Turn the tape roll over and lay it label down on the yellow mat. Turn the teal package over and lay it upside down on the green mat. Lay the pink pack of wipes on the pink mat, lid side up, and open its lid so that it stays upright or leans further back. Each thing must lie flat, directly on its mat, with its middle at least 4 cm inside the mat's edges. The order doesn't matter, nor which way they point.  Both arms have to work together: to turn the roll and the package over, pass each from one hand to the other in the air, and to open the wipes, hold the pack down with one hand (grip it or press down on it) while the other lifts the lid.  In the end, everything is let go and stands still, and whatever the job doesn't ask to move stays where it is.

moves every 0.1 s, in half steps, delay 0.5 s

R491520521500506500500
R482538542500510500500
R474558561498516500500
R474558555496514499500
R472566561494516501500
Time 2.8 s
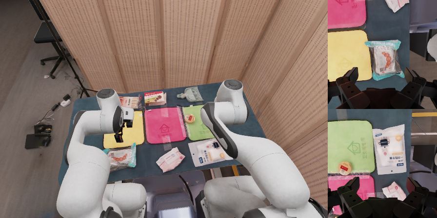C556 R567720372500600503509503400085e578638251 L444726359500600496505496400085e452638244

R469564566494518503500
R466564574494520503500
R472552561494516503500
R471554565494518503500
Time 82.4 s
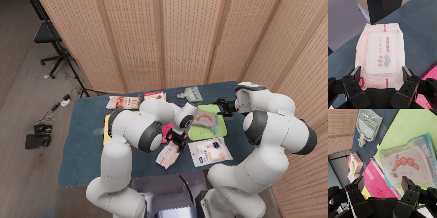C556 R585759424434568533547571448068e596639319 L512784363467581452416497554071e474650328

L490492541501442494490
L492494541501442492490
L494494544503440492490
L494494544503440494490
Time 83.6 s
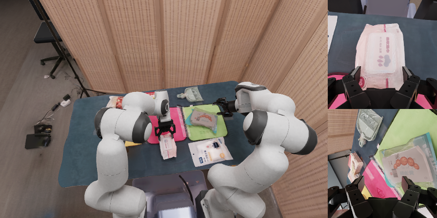C556 R585759424434568533547571448068e596639319 L502783379511581443403496477071e463651332

L496490518503470494490
L496492518505470495490
L496492518505472495490
L496492512505478495490
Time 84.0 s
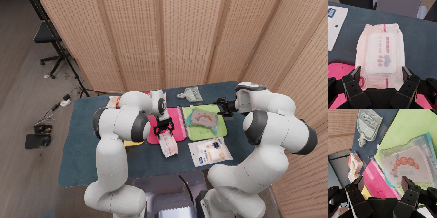C556 R585759424434568533547571448068e596639319 L502783382518581445406497465071e461651333

L499490504505484495490
L504490503505490495490
L504488501505492495490
L504488501505492495490
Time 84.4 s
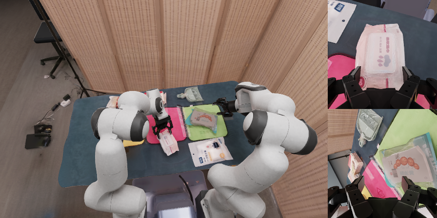C556 R585759424434568533547571448068e596639319 L501783385524581447411496454071e460651333

L504488501505492495490
L502488498505494495490
L499486496503496496490
L499486496
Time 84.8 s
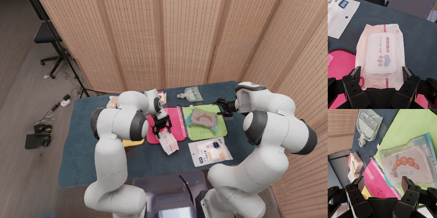C556 R585759424434568533547571448068e596639319 L500784386526581448413496451071e460651333

L501486496
L500492498
hold
hold
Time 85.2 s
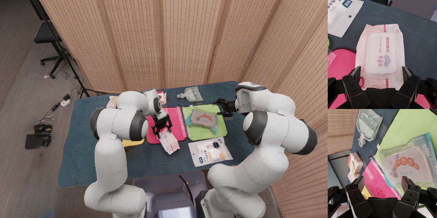C556 R585759424434568533547571448068e596639319 L501784386528582450414498448071e459651333

L502504500
L502504502
L502504502
L502504502
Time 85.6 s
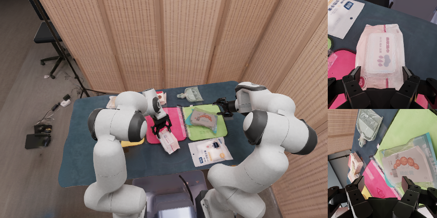C556 R585759424434568533547571448068e596639319 L501782386529582451415499448071e459649331

L502504502
L502504502
L502504502
L502504502
L494504515500484500490
L488504527500468500490
L479504538500454500490
L471504538498448502490
R472504498493510491500 L469504536497448504490
R442506494484518484500 L473500533497448504490
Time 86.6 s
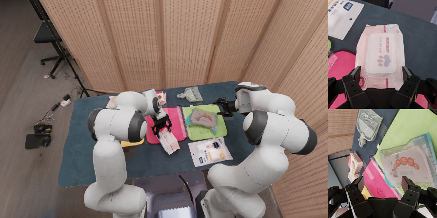C556 R585759424434568533547571448068e596639319 L501782386530582451415500448071e458649331

R439506492482520483500 L483498524497460506490
R418504483479526479500 L485496522497460506490
R415500474475532474500 L485492522497458504490
R435496473479530477500 L485490518497464504490
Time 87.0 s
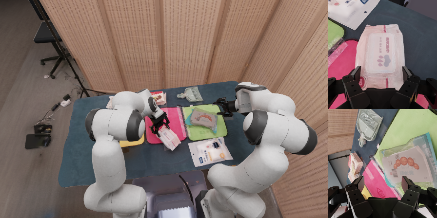C556 R585759424434568533547571448068e595639319 L498783392542581460430502429071e456649331

R432496469477530475500 L481488520497462504490
R432496467475532473500 L479486521497460504490
R447498471479528475500 L481484518497466504490
R439500472481530475500 L480484517497462504490
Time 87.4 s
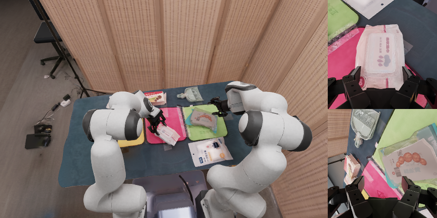C556 R576761426440574531547564439068e591639320 L496784397549581469444501417071e454649332

R433500471479532473500 L479484521498458502490
R449500473483528478500 L484484516498464502490
R439498474483530476500 L481484518498462502490
R435498475481532475500 L481482522498460502490
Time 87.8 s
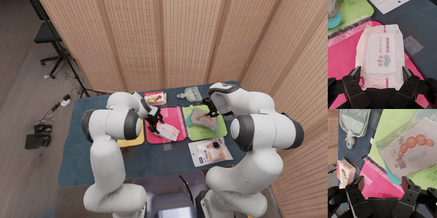C556 R564761424452583528545551427068e583636318 L494785401554581478461501408071e453649332

R448498479485530478500 L483482518498466502490
R438496480485532478500 L483482518498464502490
R430496483485532478500 L483482522498460502490
R441494488486528482500 L487482518498464502490
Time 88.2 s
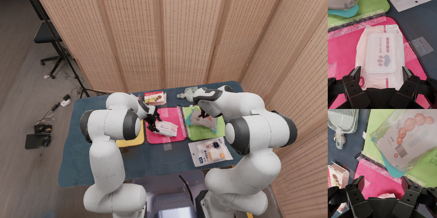C556 R553763422464591522542537417068e578636317 L492785405557581488478501402071e452648331

R431494491484528484500 L493494509498474502490
R424496494480530483500 L497508504498484502490
R436500499484528486500 L502510500498490500490
R423510502485526488500 L504516501498492500490
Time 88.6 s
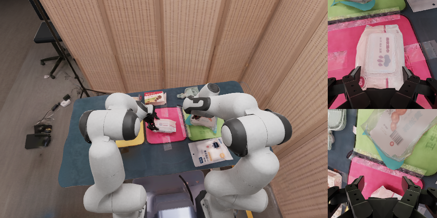C556 R542764419480597515534521408068e574636318 L489785410558582500499501400071e452648330

R415518501485524488500 L504524503
R421522500487520490500 L504526503
R413528500491516493500 L503526504
R411532500495514495500 L505524507
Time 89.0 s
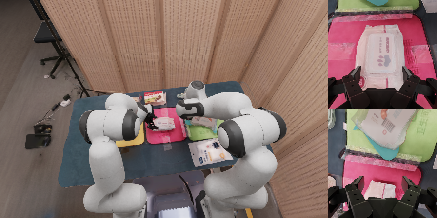C556 R533763416491599509525511404068e571636319 L487786411557582506509501400071e452648330

R433526501496510497500 L505516509
R436526499498508500500 L505516511
R441524500500508500500 L505520511
R445520501502508500500 L505522511
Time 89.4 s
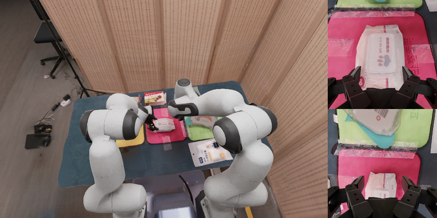C556 R521766415498600501517501401068e568640325 L487789410556582506512499401071e452649332

R455514502502506500500 L505522511
R457510502502506500500 L505522511
R461508505502506500500 L505520511
R463508505504506501500 L505520511
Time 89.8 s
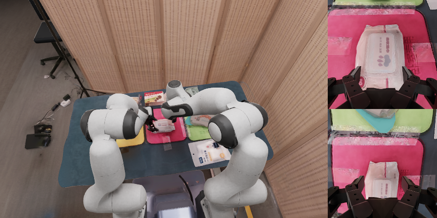C556 R512771414500600499515499401068e565643330 L487790410557582507513500401071e452650332

R463508503504506501500 L505520511
R466508501502506502500 L505516509
R466506501502506502500 L503512506
R467506504504506503500 L501508504
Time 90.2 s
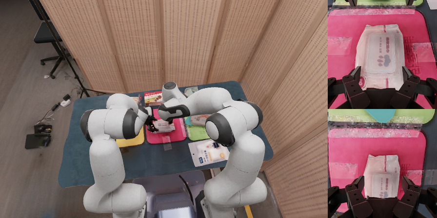C556 R508773413500600499515499401068e564645333 L487791410557582507512500401071e452650333

R467504504504506503500 L500506502
R473502504504506503500 L500506500
R477500505504506503500 L498506500
R481498506504506503500 L498506500
